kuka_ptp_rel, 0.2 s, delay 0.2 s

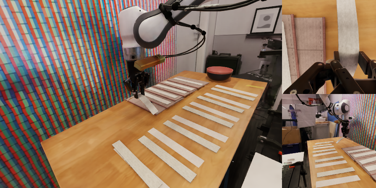R joints 12 44 20 -81 -18 122 35, 648 321 119, 0 -3 -100, -3 100 -3, 33. Camera 187 673 396, 71 -56 -43, -65 -76 -9

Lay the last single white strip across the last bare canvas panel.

PTP_REL {A1 -0.74, A2 3.35, A3 -1.24, A4 3.11, A5 0.16, A6 0.57, A7 -2.13}
GRIP(0.0)
